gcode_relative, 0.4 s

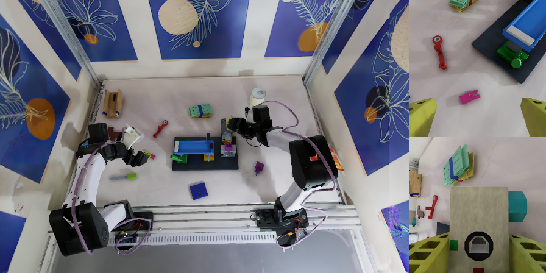R 387 -135 80, 52 60 -61, -1 -70 -71, 46. L 261 248 142, 47 -55 -69, -75 -66 1, 85. Camera -169 -15 949, 51 1 -86, -2 -100 -2

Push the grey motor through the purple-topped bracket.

T1 G91 G1 X-1.5 Y-0.2 Z-0.1 A0.0 B0.0 C0.0 S1.5
T2 G91 G1 X0.0 Y0.0 Z0.0 A0.0 B0.0 C0.0 S85.4
